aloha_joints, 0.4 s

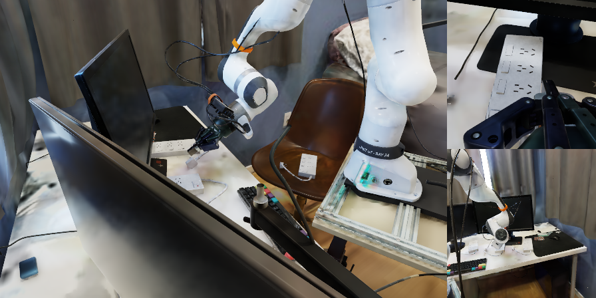R joints 25 18 -4 -139 130 137 21, 499 294 118, 44 73 -51, 86 -52 0, 0. Camera -25 877 588, 48 -71 -51, -83 -56 0
[0.437, 0.318, -0.062, -2.419, 2.268, 2.389, 0.363, 0.00]

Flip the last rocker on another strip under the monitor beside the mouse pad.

[0.466, 0.388, -0.012, -2.343, 2.357, 2.425, 0.328, 0.00]
